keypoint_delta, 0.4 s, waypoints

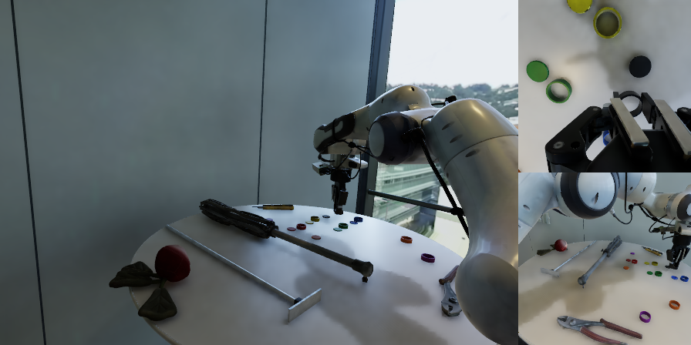R 314 312 1056, 0 100 -1, 1 1 100, 32. Camera 347, 1 16 99, 100 -4 0

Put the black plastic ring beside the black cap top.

R496508506500500532500500468
